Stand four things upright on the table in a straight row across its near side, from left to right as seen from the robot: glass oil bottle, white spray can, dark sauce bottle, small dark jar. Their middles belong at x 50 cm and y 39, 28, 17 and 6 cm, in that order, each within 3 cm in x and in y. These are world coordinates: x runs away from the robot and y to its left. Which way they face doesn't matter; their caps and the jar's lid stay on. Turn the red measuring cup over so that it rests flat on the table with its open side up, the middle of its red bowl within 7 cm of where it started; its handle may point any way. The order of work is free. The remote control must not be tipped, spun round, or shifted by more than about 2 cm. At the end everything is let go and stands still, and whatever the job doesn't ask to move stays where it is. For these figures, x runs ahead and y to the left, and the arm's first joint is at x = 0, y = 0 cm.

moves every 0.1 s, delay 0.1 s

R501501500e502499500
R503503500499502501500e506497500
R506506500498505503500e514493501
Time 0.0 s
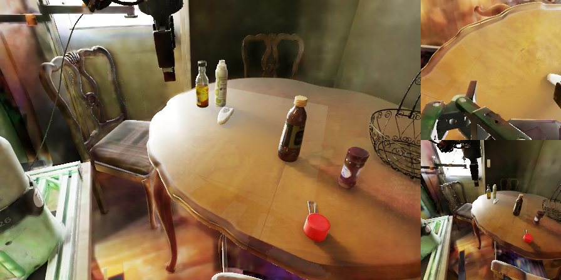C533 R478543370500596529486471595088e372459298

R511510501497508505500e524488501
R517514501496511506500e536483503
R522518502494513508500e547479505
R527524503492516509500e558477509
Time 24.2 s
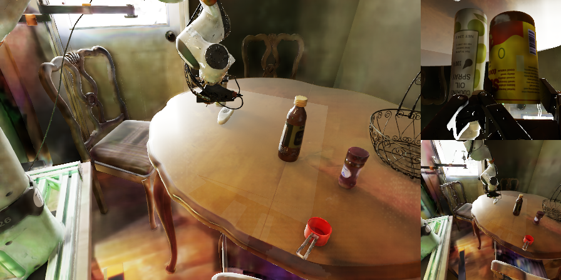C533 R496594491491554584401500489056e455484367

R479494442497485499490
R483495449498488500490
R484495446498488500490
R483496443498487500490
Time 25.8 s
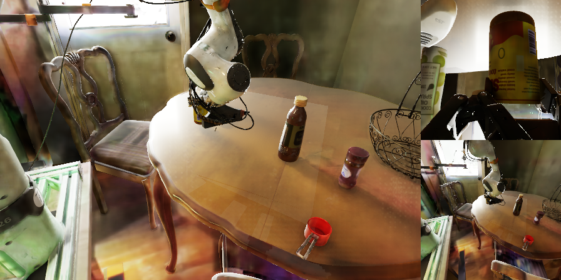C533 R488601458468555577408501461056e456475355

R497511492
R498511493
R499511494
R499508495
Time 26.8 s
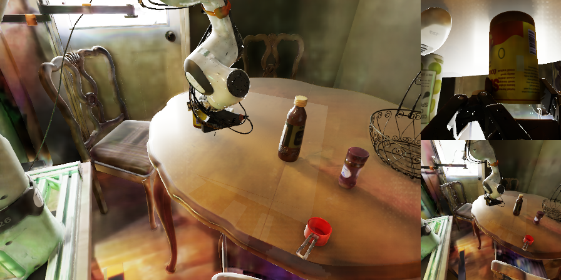C533 R487604457467555576408500460056e458476356

R499504495
R498504496
R497504497
R497504497
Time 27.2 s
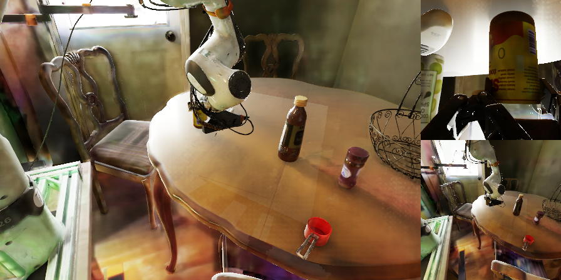C533 R488604456466555577408500460056e458476356

R497504497
R498504497
R498504497
R498500497499500500533
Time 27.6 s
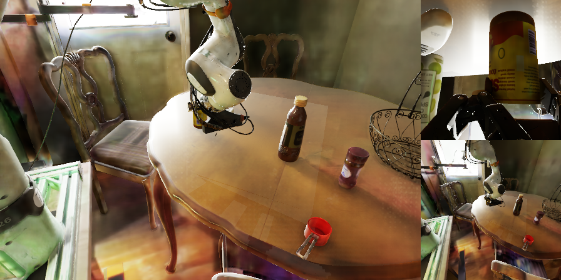C533 R487604456466555576409500459056e458476356

R498496497499500500533
R498496497499500500533
R498496497499501500525
R502487487499501500516
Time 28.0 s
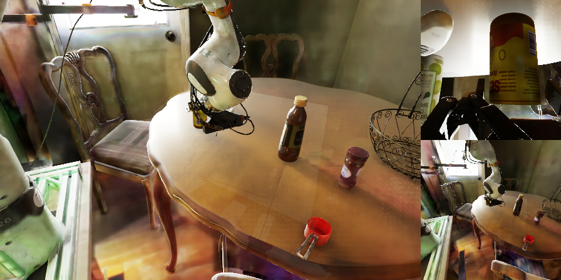C533 R488605456466555576409501459077e458476356

R506479477499501500508
R511469464
R514459456
R528459463
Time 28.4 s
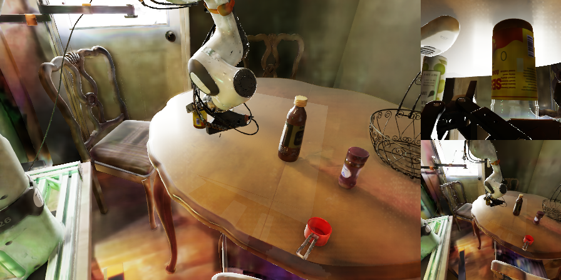C533 R491602451467556575409502459089e457474354

R539463474500502502500
R550472498499503502500
R557481519499503502500
R556488543500503502500
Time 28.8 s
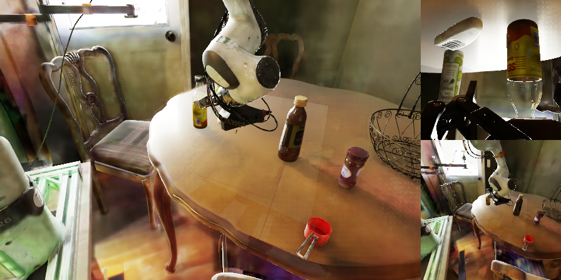C533 R504593443468557576409502460089e457471349

R553495558500503503500
R540500571500503503500
R529503579500503503500
R514503583499503502500
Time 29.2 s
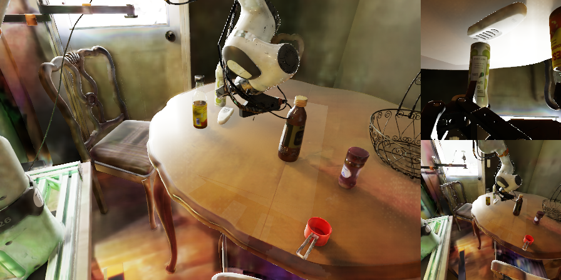C533 R516590457469557576408501461089e461478354

R506502584499504501500
R500500574499504501500
R498499564500504501500
R502498542500504501500
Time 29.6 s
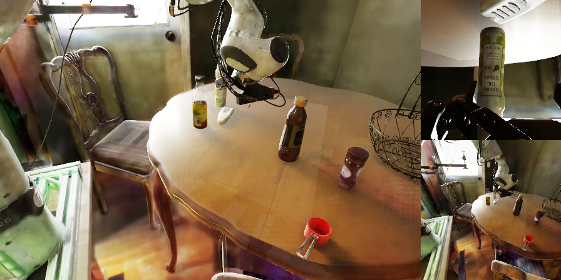C533 R515591479468558575408500461089e462488363

R508498524500505501500
R511498512500505501500
R511497506501504501500
R509496505501504501500
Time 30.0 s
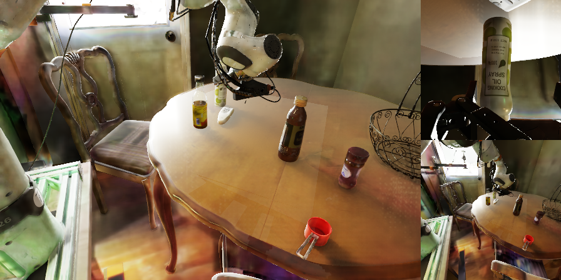C533 R514591486469558575408501461089e461492367

R508496504501504501500
R507496504501503501500
R504497503
R501499502
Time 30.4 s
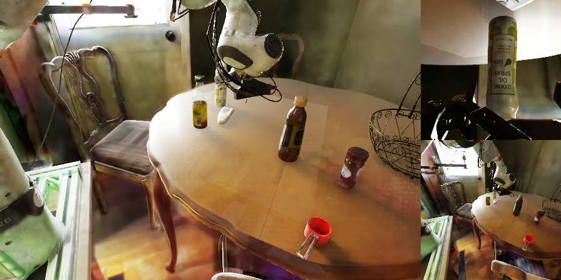C533 R516590487471558576407501464089e462492367

hold
hold
hold
hold
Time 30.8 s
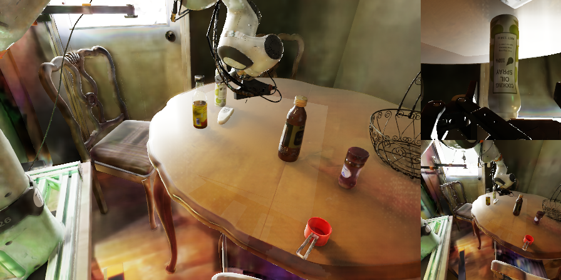C533 R516590487471557577407500465089e462493367

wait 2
R496505513
R492511526
R488518537
R486524544
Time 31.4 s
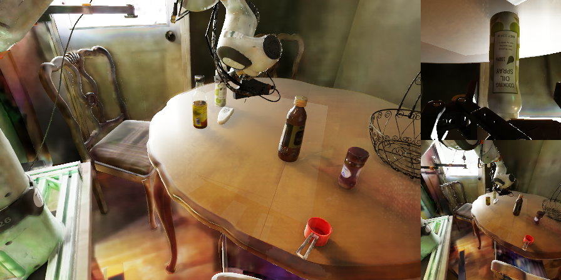C533 R515591490471557577407500464089e462495368

R488525542
R491525539
R493524535
R495521531
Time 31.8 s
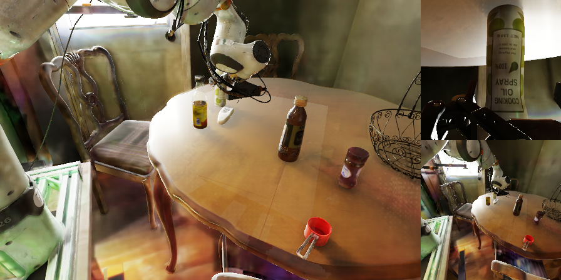C533 R510598501470557576407500464089e461503374

R496519528
R498513521
R499508514
R500504509500500499460
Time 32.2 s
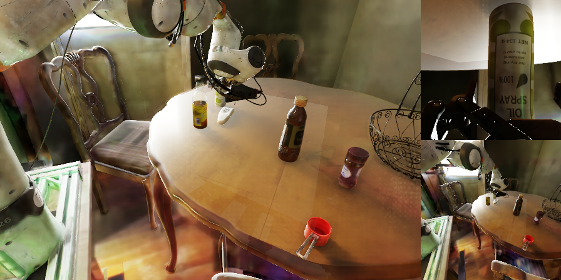C533 R508603508470557577407500464089e460511378

R501502505499500499460
R500501504499500500460
R499502503499500500460
R498502502499500500460
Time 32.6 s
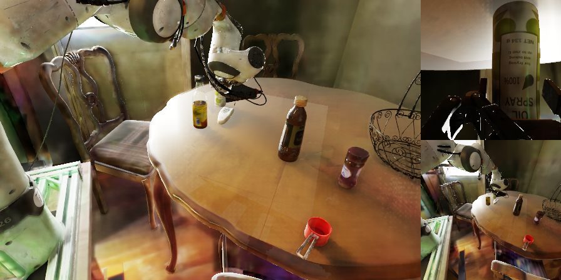C533 R509603509471557577406500465063e460513379

R498503501499499499460
R498490500499499499460
R499476499499500500460
R499465498500500500460
